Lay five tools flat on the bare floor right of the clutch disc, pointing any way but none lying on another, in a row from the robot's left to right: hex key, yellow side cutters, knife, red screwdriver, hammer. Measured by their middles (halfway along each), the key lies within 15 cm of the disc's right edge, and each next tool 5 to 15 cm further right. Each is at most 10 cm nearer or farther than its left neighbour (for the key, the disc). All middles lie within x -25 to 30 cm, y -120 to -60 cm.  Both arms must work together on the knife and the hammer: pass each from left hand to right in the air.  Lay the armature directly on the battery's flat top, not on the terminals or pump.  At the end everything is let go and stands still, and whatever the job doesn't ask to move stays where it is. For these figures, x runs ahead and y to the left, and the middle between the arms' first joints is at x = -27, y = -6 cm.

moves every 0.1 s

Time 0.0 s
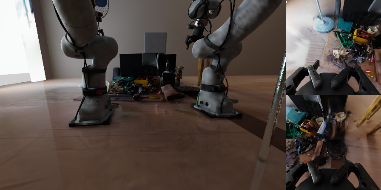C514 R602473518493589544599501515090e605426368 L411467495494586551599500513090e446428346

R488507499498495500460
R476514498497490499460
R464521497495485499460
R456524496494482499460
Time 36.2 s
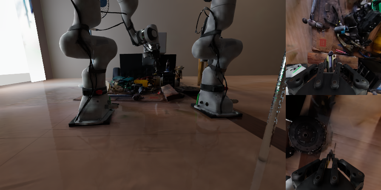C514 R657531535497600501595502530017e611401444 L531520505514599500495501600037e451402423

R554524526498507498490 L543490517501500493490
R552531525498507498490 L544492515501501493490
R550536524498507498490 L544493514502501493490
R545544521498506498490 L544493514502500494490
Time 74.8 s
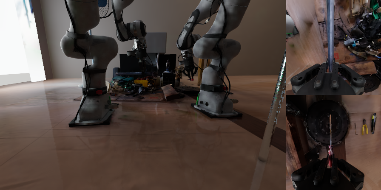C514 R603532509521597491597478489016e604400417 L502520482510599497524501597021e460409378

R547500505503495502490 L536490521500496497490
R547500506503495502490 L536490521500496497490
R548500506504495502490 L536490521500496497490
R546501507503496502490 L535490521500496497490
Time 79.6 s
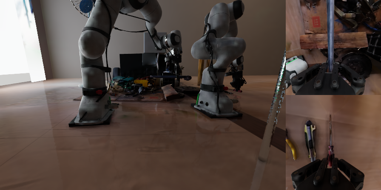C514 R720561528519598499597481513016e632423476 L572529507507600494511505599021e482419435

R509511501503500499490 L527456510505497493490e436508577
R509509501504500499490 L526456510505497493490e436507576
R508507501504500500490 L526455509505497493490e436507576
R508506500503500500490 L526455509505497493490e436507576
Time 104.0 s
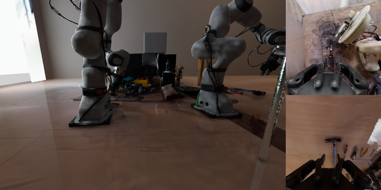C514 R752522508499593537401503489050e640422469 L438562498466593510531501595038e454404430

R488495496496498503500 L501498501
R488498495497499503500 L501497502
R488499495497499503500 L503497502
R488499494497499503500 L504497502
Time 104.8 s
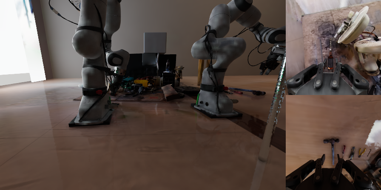C514 R750521507497594534401501488050e639421469 L438562499466594511531500595038e452404430

R497500499
R498501499
R498502499
hold
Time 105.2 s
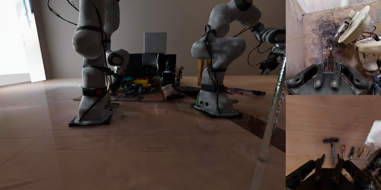C514 R749522506496594534401500488050e639421469 L439562499467594510530500595038e451403430

hold
hold
hold
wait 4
L499500500500500501462
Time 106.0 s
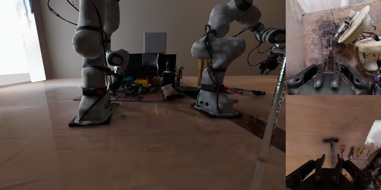C514 R749522506496594534401500488050e639421468 L439562499467594510530500595038e451403430

L499500500500500501462
L499500500500500501463
L499499501500500500478
L499499501500500500478
L499499501500500500478
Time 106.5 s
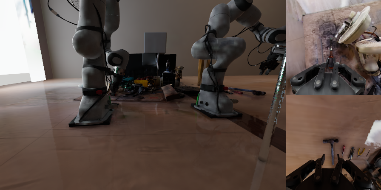C514 R749522506496594534401500488050e639421468 L438562499467594510530500596023e451403430

L500500501
hold
hold
L507483499
L512467497
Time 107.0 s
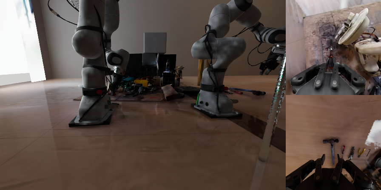C514 R749522506496594534401500488050e639421468 L436560499463592510532502595023e446403429

L524446495501500498490e336508465
L537430493501500493490e327519454
L535439496502499489490e357522457
L536433503503504488490
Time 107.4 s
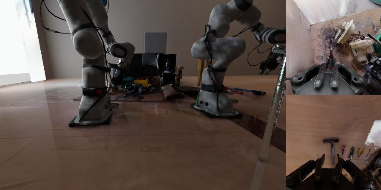C514 R749522506496594534401500488050e639421468 L443546497461591510534504594023e415404422

L535435505502509490490
L541438509501514494490
L549440515501517497490
L549451518500515498490
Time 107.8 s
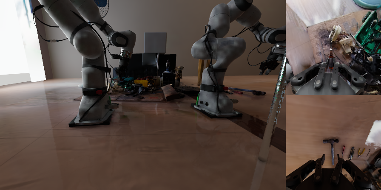C514 R749522506496594534401500488050e639421468 L454528501469593517545499589023e398410416

L547462520499514499490
L542470520498512500490
L539475523498511501490
L537479526498511502490
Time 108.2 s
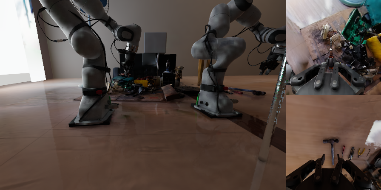C514 R749522506496594534401500488050e639421468 L467519507473594521557498582023e400409421

L535482529498510502490
L536483531499510503490
L538482532499511502490
L539482532500511502490
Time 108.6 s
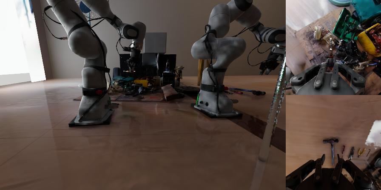C514 R749522506496594534401500488050e639421468 L476515513475594522565499576023e406407426

L540482533500511502490
L541482534500511501490
L540483534500510501490
L540483535501510502490
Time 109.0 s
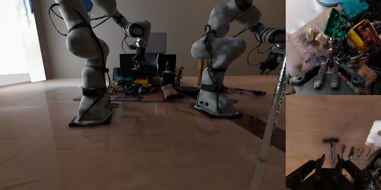C514 R749522506496594534401500488050e639421468 L489510522478594525574500567023e418405430

L540482535501510502490
L539482534502510502490e564491497
L540483535502511502490e573492489
L540483536502511502490
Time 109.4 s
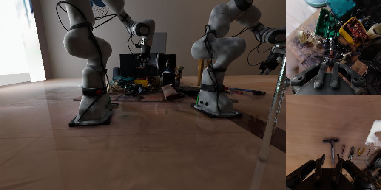C514 R749522506496594534401500488050e639421468 L501506529483595525582500558023e433403430

L538483536503510503490
L536481540506510505490
L534481543509510507490
L533488541508509508490
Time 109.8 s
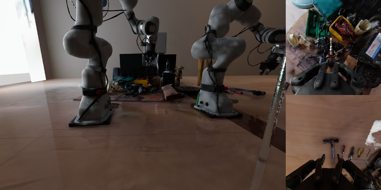C514 R749522506496594534401500488050e639421468 L515500536488595527588498547023e457403422

L533496539505509507490e578528495
L533498540503509504490
L533497540502510502490
L535496539501510502490
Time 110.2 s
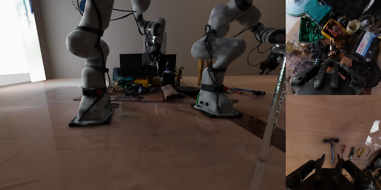C514 R749522506496594534401500488050e639421468 L526500544488594532593499537023e474410422

L537496538501510501490
L538497536500509501490
L539498536500509501490
L540499537500510501490
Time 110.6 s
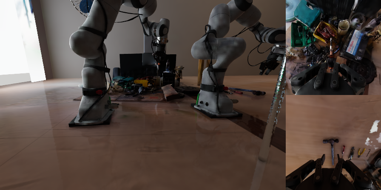C514 R749522506496594534401500488050e639421468 L538499551491594533596500527023e483416427

L540499537500510501490e535538527
L541500538500510500490e533540530
L542499539501510500490
L543499538501510500490
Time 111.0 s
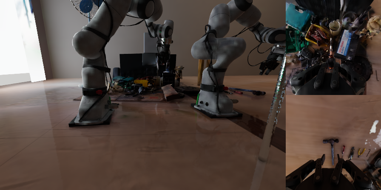C514 R749522506496594534401500488050e639421468 L550500557494594534599501516023e491425433

L538505536501508500490
L531509533500505499490
L525511529500503499490
L520510526
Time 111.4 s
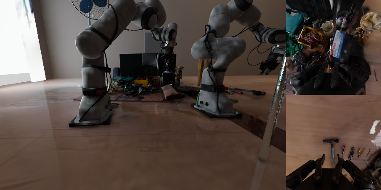C514 R749522506496594534401500488050e639421468 L559504563494594534599502510023e496434440

L516506523
L511503519
L506502516
L503501514500500497490
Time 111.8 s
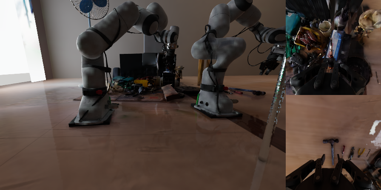C514 R749522506496594534401500488050e639421468 L563508565494594534600503509023e498439443

L502501513500500496490
L502501513500500496490
L502501513501500496490
L501499514501500496490
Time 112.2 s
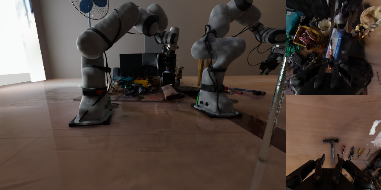C514 R749522506496594534401500488050e639421468 L563510565493594534600504509023e498440444

L501497514501500496490
L501495514501500496490
L501494514501500496490
L501494514501500495490
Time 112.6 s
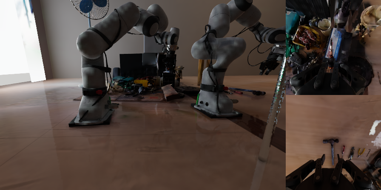C514 R749522506496594534401500488050e639421468 L563511565493594534600504509023e498441444

L501494514501500495490
L500494513501500496490
L500495509
L502497505
